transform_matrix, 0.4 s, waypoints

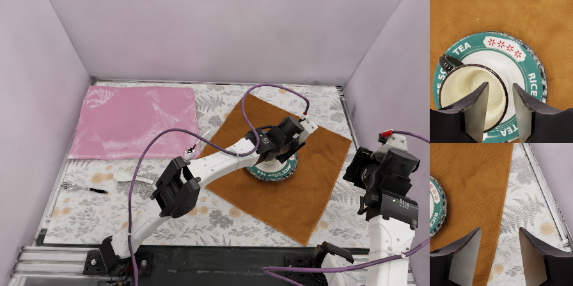R 241 -398 201, 75 -29 -59, -36 -93 0, 49. L 363 -216 105, 50 -55 -67, -79 -60 -10, 32. Camera -96 28 878, 52 -1 -85, 2 -100 2
right matrix: 0.549 -0.362 0.754 0.241 -0.216 -0.932 -0.291 -0.398 0.808 -0.003 -0.589 0.201; gripper: 0.049
left matrix: 0.348 -0.792 0.502 0.363 -0.577 -0.603 -0.551 -0.216 0.739 -0.098 -0.667 0.105; gripper: 0.032

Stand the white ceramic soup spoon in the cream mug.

right matrix: 0.549 -0.363 0.753 0.241 -0.216 -0.932 -0.292 -0.399 0.808 -0.003 -0.589 0.200
left matrix: 0.325 -0.840 0.435 0.348 -0.674 -0.529 -0.516 -0.159 0.664 -0.125 -0.738 0.150; gripper: 0.033
